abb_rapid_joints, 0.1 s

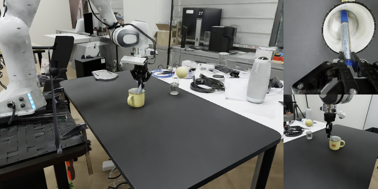R joints -1 28 -3 -124 4 152 -36, 566 -41 103, 0 0 -100, -48 88 -1, 18. Camera 20 -1013 492, 46 81 -37, 87 -49 -1
MoveAbsJ [-0.8,27.6,-3.0,-123.6,4.5,152.3,-36.5], vmax, fine, tool0;
g_MoveTo 17.8;

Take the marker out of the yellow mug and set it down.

MoveAbsJ [2.2,24.6,-5.1,-119.3,3.4,143.0,-30.2], vmax, fine, tool0;
g_MoveTo 0.0;
